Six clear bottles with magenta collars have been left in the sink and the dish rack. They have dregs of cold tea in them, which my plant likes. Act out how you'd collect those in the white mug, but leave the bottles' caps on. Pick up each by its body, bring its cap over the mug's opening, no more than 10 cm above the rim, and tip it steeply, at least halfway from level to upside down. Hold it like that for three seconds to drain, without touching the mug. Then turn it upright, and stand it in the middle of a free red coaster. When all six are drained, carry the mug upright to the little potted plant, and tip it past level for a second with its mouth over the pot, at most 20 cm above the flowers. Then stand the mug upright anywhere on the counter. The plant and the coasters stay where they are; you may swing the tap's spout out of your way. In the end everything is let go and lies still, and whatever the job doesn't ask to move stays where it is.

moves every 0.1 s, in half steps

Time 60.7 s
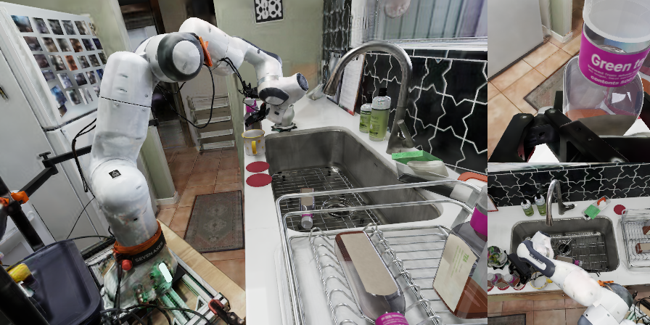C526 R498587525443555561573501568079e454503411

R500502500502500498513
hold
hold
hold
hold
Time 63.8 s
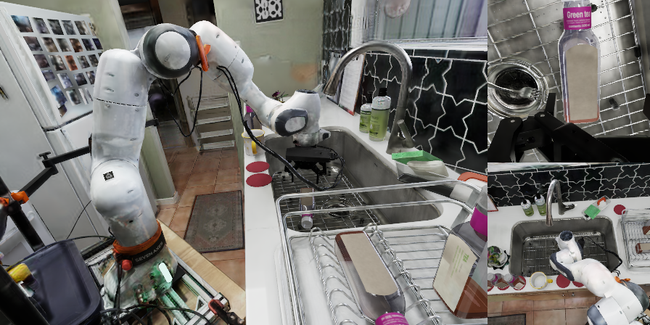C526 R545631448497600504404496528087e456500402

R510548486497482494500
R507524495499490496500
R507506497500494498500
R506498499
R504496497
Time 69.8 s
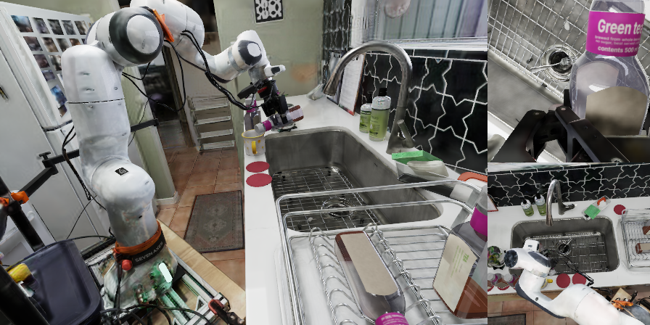C526 R528576479530593477459534585059e434491402

R465408529501594422490
R468408512505588411490
R467406500508584405490
R471412489510570406490
R478418482509560411490
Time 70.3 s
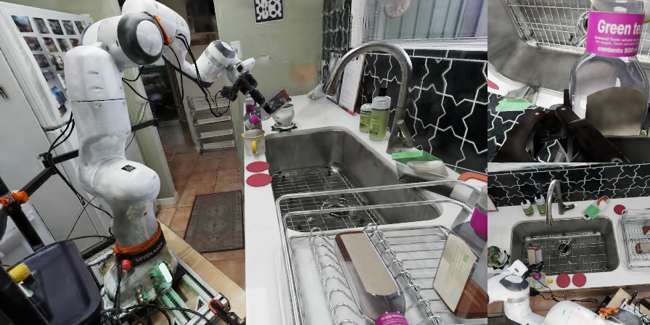C526 R520565485557572459522534591059e430492407

R487430476508546425490
R495440473506536438490
R503450473504524456490
R505454473501516471490
R507454472501512482490
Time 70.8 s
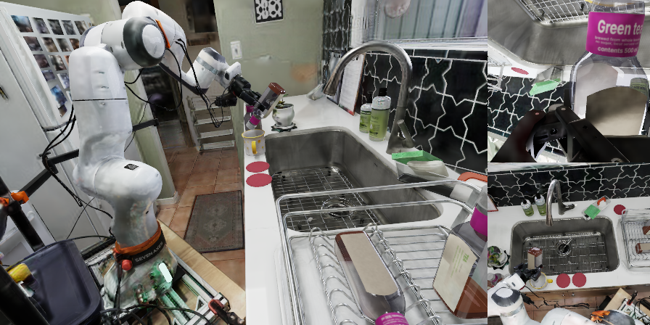C526 R518562485566558452543523587059e429493411

R505454475499508484490
R506454477499508486490
R506454477499506486490
R502462479500506490490
R497472484501502494490
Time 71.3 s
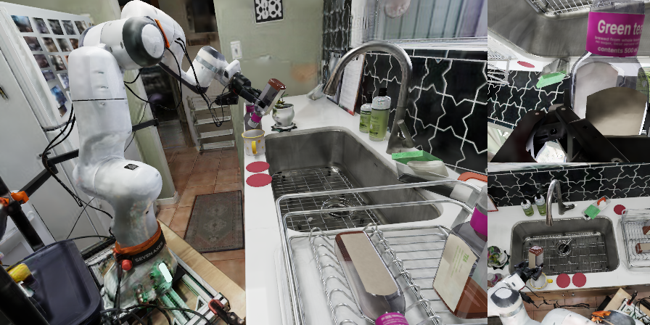C526 R519558483568554450547521586059e428493410

R496482491
R497492494
R499502494
R501508494
R501508496
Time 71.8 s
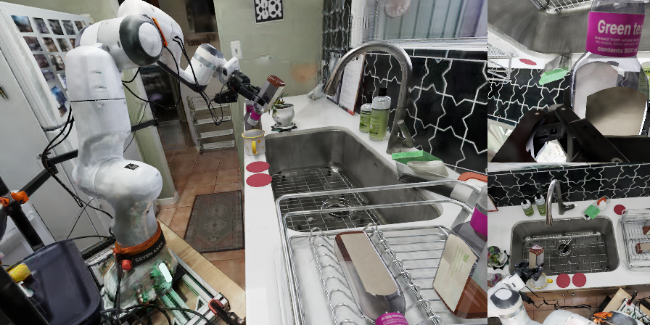C526 R518556482568553449548520585059e428492409

R500506498
hold
hold
hold
hold
hold
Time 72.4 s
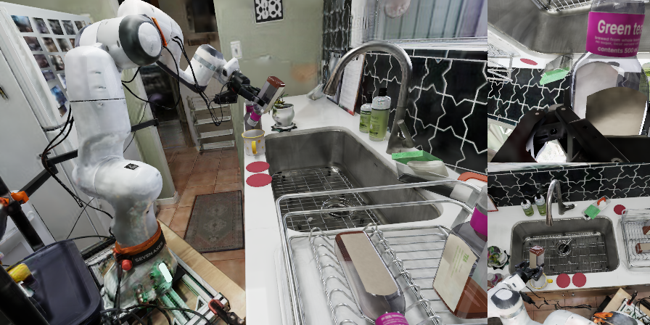C526 R518556481568553449548520585059e427492409

R503502504
R503502504
hold
hold
hold
hold
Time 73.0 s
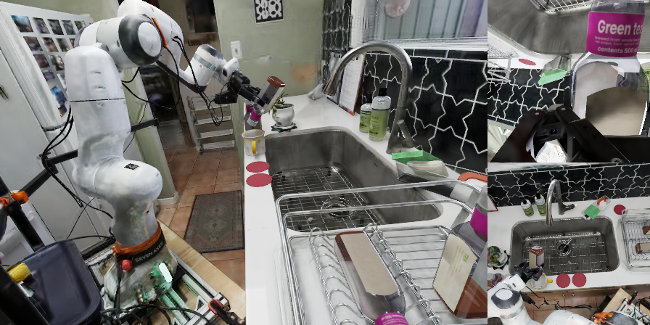C526 R518556482568553450547520586059e427492409

hold
hold
hold
hold
hold
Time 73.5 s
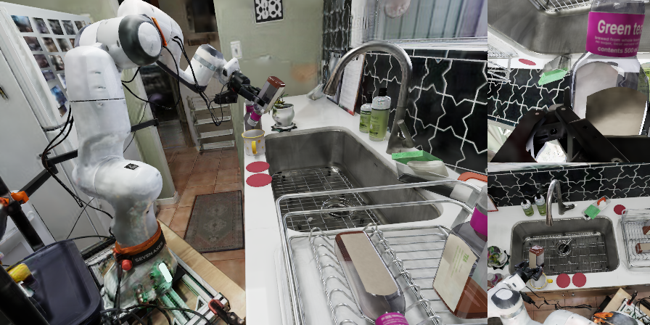C526 R518556482568553450547520586059e427492409

hold
hold
hold
hold
hold
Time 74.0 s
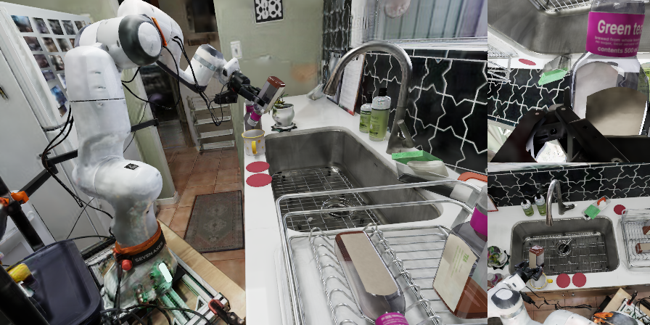C526 R518556482568553450547520586059e427492409

hold
hold
hold
hold
hold
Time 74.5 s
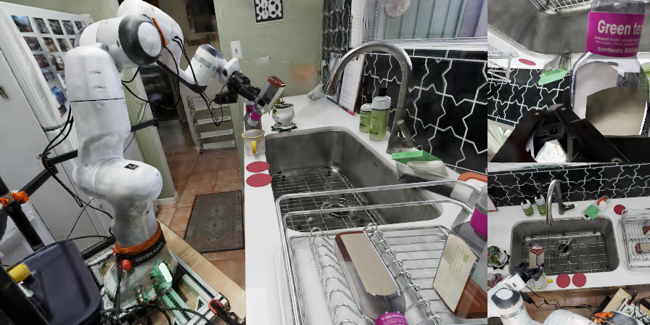C526 R518556482568553450548520586059e427492409

hold
hold
hold
hold
hold
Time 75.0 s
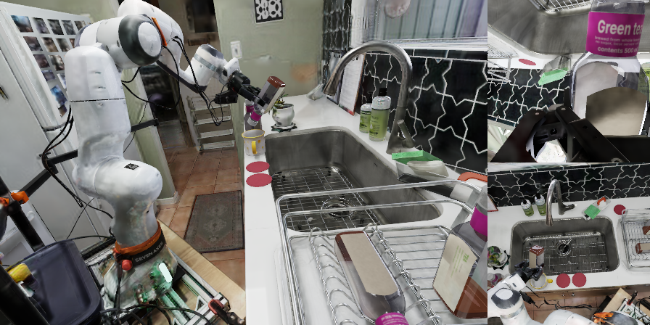C526 R518556482568553450547520586059e428492409

hold
hold
hold
R499504496506504511490
R500508490515508524490
R498514480531514547490
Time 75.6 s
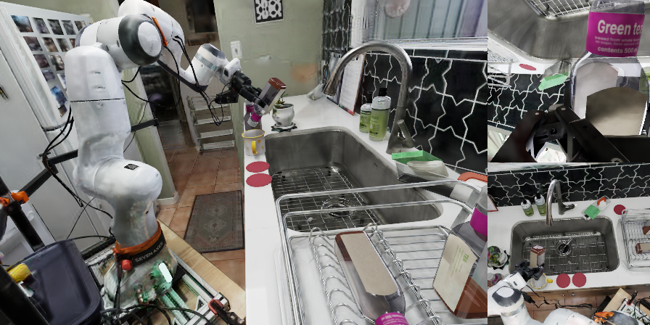C526 R519558481564558451548519585059e428492408

R499512472544518567490
R499506462557520583490
R498504458564520589490
R492504459571518592490
R485508462573518592490
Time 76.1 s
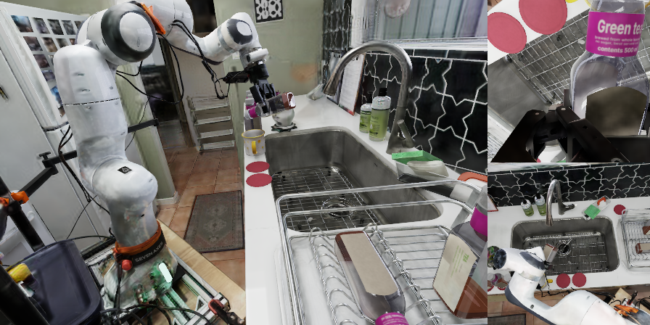C526 R519562473522593469552516584059e431489400

R475510466575518591490
R468512472577518591490
R457510470577516591490
R450510471579516591490
R444508474580516588490
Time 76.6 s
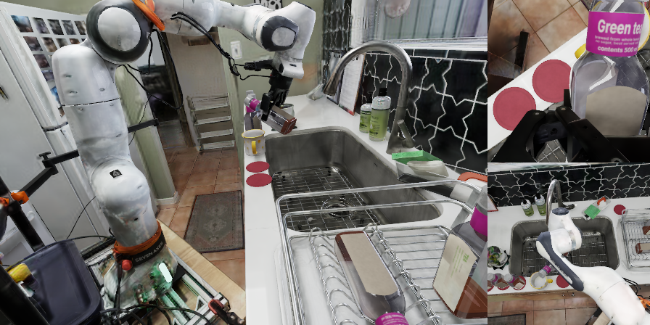C526 R515565463465592519557506582059e437489392

R441506479582516588490
R438506484582516586490
R434506486582518586490
R433514493574516579490
R436522496569516574490
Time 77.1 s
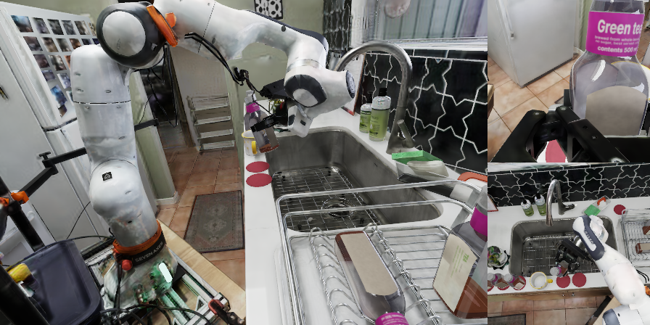C526 R503570456431536562567500574059e448493390

R449534502554512557490
R462542505539508543490
R480538510525504526490
R490528512517502515490
R498516513512502510490
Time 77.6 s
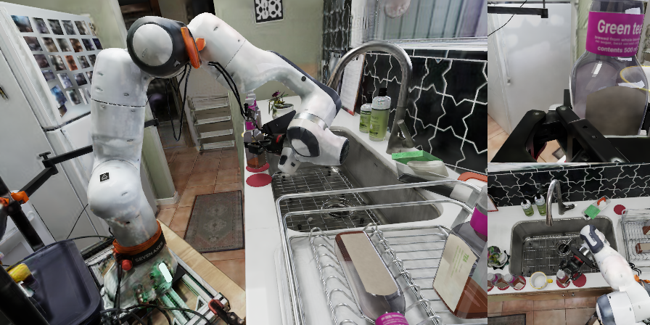C526 R496582455429510569570501572059e458499392

R502506510509502506490
R504494509507502505490
R504490509507502505490
R504490511505502505490
R504490511505502505490
R504490511505502505490
R504490511505502505490
R504492509505500505490
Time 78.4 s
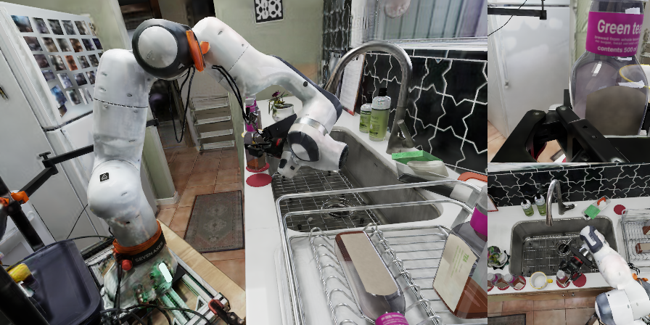C526 R496584456429507570571500571059e460500393

R503492506
R502492502
R504492499
R506492499
R504494499
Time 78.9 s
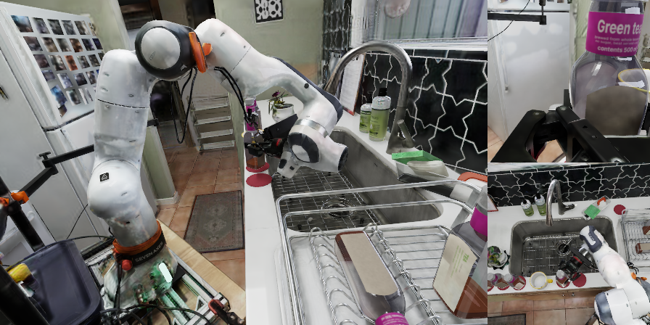C526 R496583457429504570570500571059e461501393

R504498497
hold
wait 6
R498504500
R498508500
R498508500500500498528
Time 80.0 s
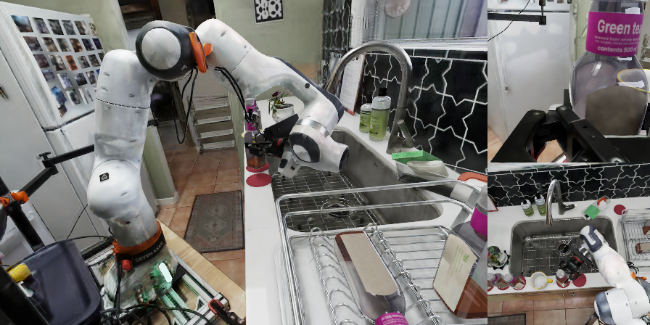C526 R497583457429504570570500571059e461501393

R498506500500500498528
R500504500500500498528
R500504500500500498521
R500504500500500498513
R498504500
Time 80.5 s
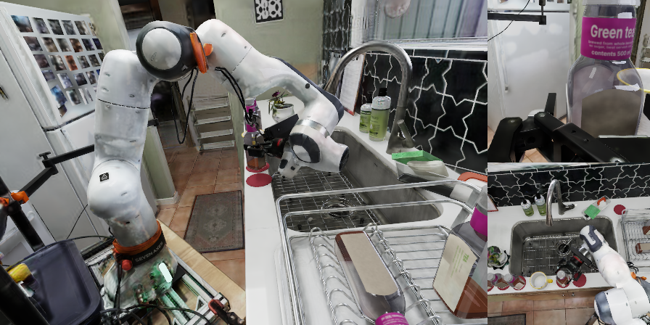C526 R497583457429504570570500571088e461501393

R498504500
R498504500
R498504500
R498504500
R498504500
R498504500
R498504500
R511488486
R525472473
R551450445495500497500
R570428419491500498500
R584422386471500489500
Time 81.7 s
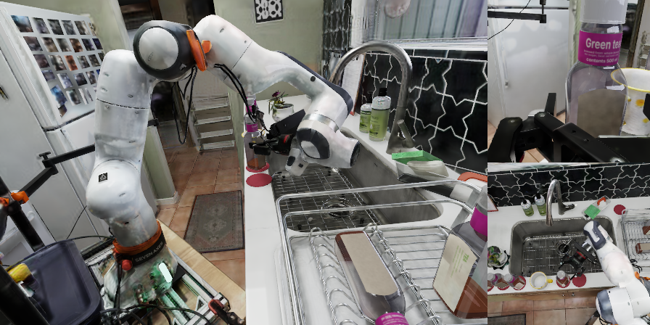C526 R504579450429509570571500571087e461501391

R590424364452502483500
R587432349432504472500
R582438344418506465500
R580448346409510461500
R583456350406514457500
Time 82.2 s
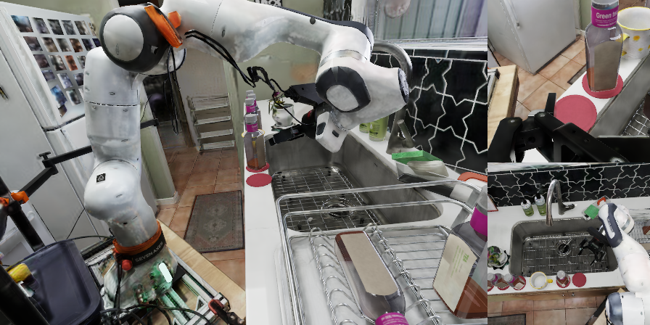C526 R521570419438553558574516565087e454495384

R584462353408516459500
R586466357411516460500
R589470359415518461500
R593474358417518461500
R595474357419518463500
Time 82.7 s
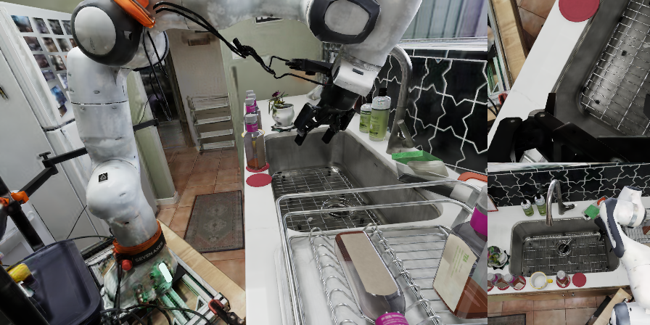C526 R538564388463591519586526545087e446491382

R592474356421520462500
R593474358424520464500
R591472358426520463500
R593472358428520463500
R595470357427518461500
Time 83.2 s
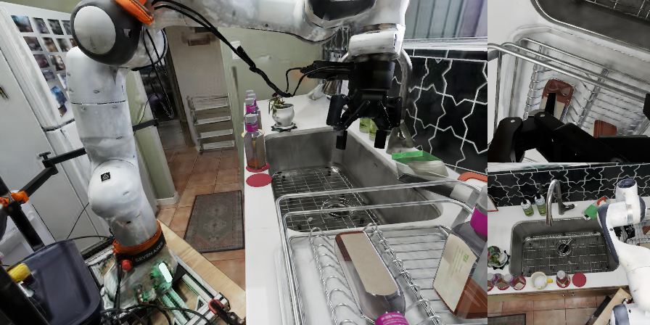C526 R556558358488595472595519523087e446491383

R595476359429518461500
R593484360430516463500
R578502375441514469500
R566516387452512473500
R543530414468508482500
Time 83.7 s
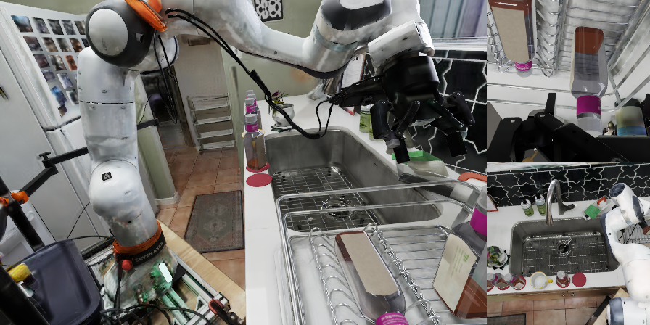C526 R573554332504577436599503510087e451494385

R526536434482506489500
R511528463491504494500
R502518481
R499510494
R496508499
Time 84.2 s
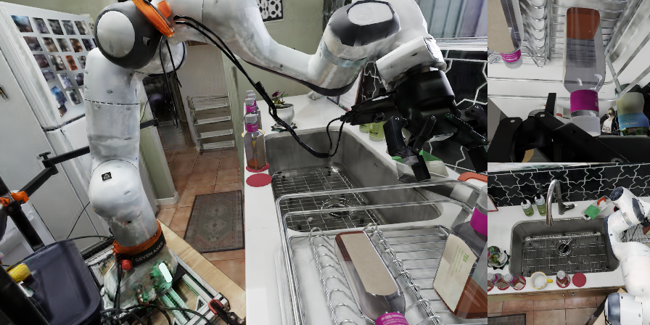C526 R576557326505572431600500508087e454495385

R496508499
R496508499
R494508499
R496506499
R496504499
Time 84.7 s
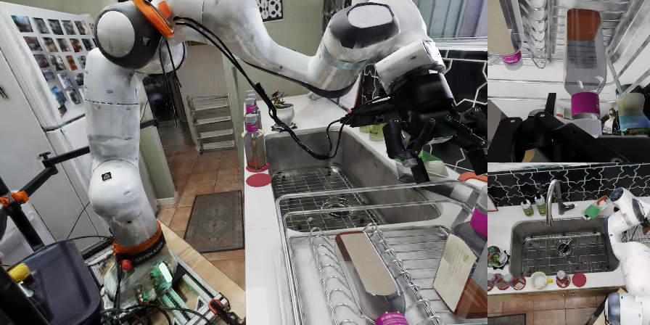C526 R575558325505572431600500507087e454495385

hold
hold
R498498502
R498498502
R498498502
R498498502
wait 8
R503518483500508502500
R506536466500516502500
R507564442500522502500
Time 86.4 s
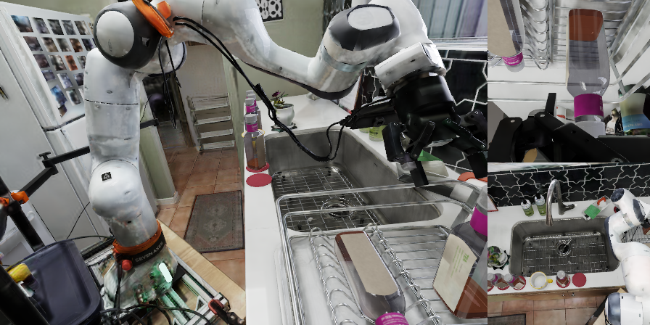C526 R575559325505573431600499506087e454495385

R511588420500524502500
R517588419500520500500
R522580426500514500500
R522562445500508500500
R521546459
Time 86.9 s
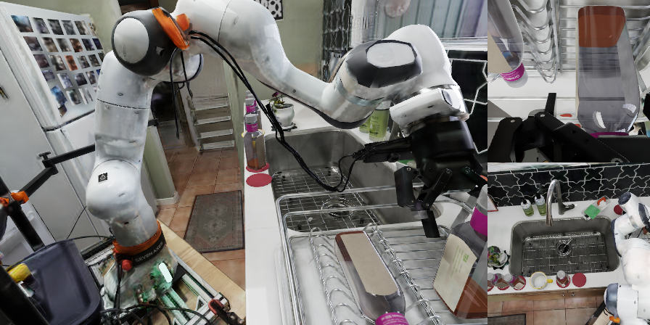C526 R573574311497572431600501496087e462500384

R520528476
R520516486
R517510493
R517508495
R517508495504504497460
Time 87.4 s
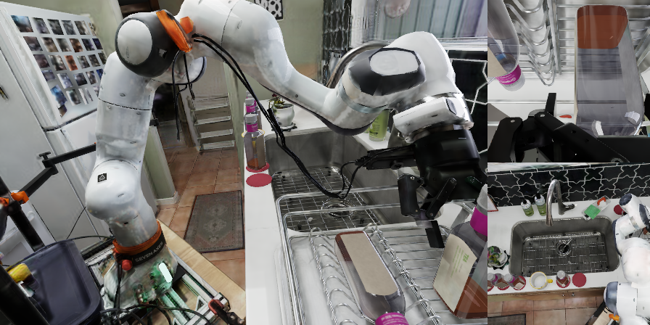C526 R574576309497572431600501496087e463501384

R517508495504504497460
R515506493502502498460
R513504491500502500460
R509502494500500500460
R504502497500500502460
